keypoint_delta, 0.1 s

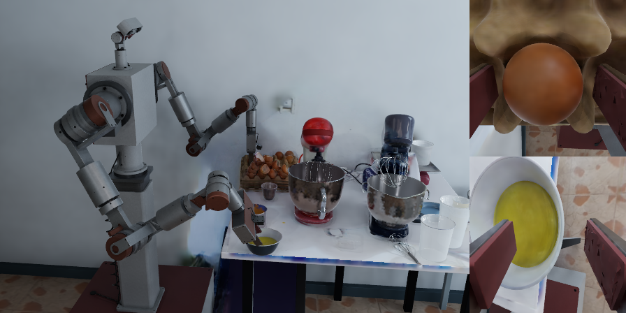R 77 786 1374, 42 84 34, 1 38 -93, 44. L 79 799 2129, 1 100 0, -4 0 -100, 59. Camera 886, 0 34 94, 100 0 0

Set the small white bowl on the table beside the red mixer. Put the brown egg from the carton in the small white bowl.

R503514501500503496500499505 L500500500500500505500500496
